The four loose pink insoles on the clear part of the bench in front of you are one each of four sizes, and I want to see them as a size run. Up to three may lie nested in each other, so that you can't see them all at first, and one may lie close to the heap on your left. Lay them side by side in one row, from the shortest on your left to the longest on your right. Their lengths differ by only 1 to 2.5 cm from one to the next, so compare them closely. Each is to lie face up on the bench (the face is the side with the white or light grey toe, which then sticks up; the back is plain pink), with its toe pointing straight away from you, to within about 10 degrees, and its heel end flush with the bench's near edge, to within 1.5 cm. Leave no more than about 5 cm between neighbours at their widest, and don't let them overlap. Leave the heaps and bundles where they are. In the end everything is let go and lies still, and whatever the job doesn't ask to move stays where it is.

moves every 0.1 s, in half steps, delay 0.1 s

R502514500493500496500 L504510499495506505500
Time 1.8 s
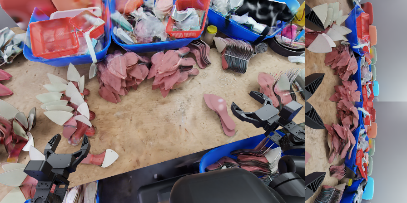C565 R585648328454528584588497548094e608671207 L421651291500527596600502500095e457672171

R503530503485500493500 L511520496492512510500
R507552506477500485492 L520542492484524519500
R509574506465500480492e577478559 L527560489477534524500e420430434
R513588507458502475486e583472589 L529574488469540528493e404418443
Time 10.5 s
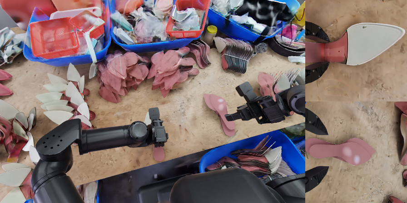C565 R597690323489596527587496549075e653616252 L502716290500600501599500513050e426623263

L499504496
L499504496
L499504496
L501504496
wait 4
R503514495499500496500 L498500500500500500520
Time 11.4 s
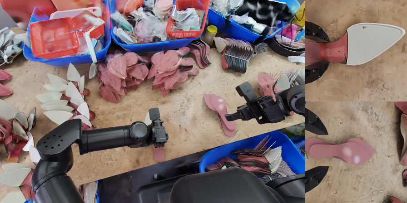C565 R597690323489596527587496549075e653615252 L502716290500600500599500513050e426623263

R506528489498500491500 L498500500500500500520
R513552478493498486500 L500500500500500500517
R516568473491498484500 L500500500500500500508
R516566475491498486500 L500482500e499478506
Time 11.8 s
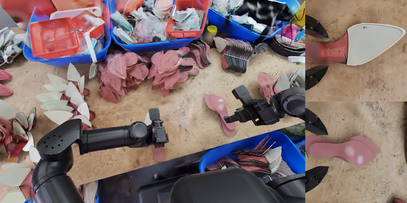C565 R598697321495596526587492549075e653610255 L502717290500600500599500513068e426623263

R513560478492498490500 L500462500e495466505
R510546490495498493500e480466537 L506442509510504484500
R506536493 L509436514515506468500
R503522503 L509442516520506455500
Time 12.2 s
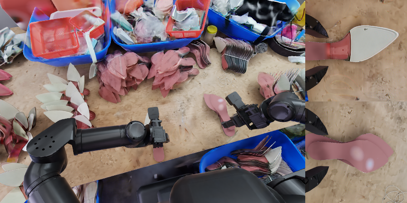C565 R600708318500598522586489551075e649597264 L503709289508600503599492511069e422619261

R503520503 L513448517521508449500
R502512502500502500460 L507456514521508449500
R502504500500502500460 L509456514521506447500
R502500502500500500467 L508458510519506447500
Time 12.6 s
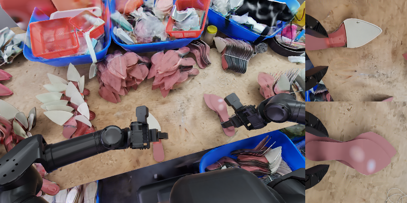C565 R600711319500598522586489550058e648596267 L506699293544588516590455501069e408617246

R502500502500500500485 L508458510519508449500
R502500502500500500487 L507460514521508449500
R502500502500500500487 L505460515521506449500
R502488500500500500487 L505462513519506449500
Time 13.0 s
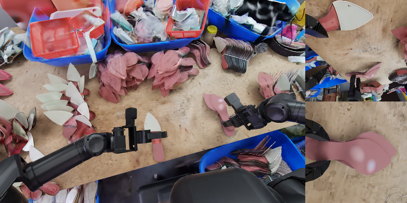C565 R600711319500598522586489550048e648596266 L509690295575561524565425487069e402619233

R502476500 L505462513519506449500
R498460502 L503464515519506451500
R495450503 L503466515518506453500
R495454505 L505472513515504460500
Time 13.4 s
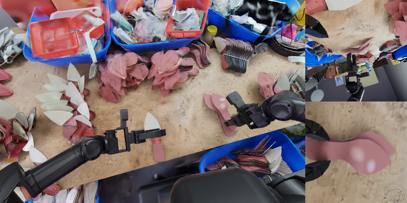C565 R601705319501598521586489550048e649597263 L511681297594525525532409472069e401623229

R497464503 L506478511513504468500
R498482502 L502484509509502477500
R496494501 L502488509505502485500
R498498500 L501494506504500493500
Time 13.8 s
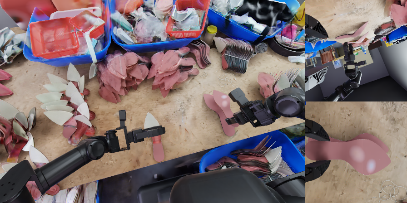C565 R600700319500598522586488550048e651599260 L512676298597503523511407464069e403628231

L501496504
L500498502
hold
L500496502
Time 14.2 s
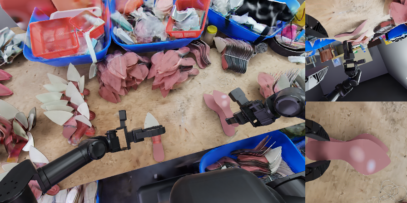C565 R600700319500598522586489550048e651600260 L512676299597500523509407463069e404629231

L500496502
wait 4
R487498495498500508490
R473494490495498513490 L500500502
R450488485490494527490e508532483
R432482482488492536490
R421480477487494544490
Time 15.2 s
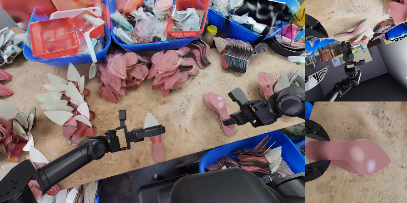C565 R592698316485598516584505553048e652604258 L512676299597500523509408463069e404629231

R412476473483492550490
R410474473483490550490e502528490
R411476475485490550490e500510500
R408478472483490552490
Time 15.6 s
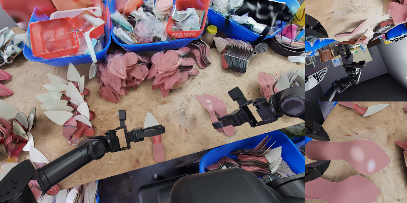C565 R572693309450587502572541556048e653608256 L512676299597500523509408463069e404629231

R414480470482490547490
R420488461480490545490e471440557
R415488459479490549490
R412486461479490549490
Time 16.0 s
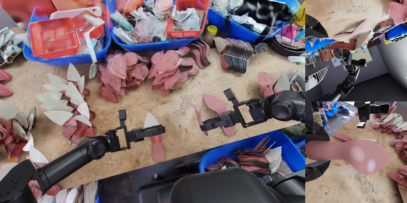C565 R553686303422561487546571554048e648598265 L512676299597500523509408463069e404629231

R412486463480490547490
R416488464482490545490
R420488464482490545490
R433490469484490537490
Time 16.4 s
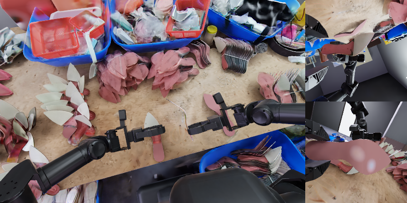C565 R534681296407527475513588546048e639599279 L512676299597500523509408463069e404629231

R444494476487492530490
R460496485493496521490
R471500490495498513490
R486500497496498507490
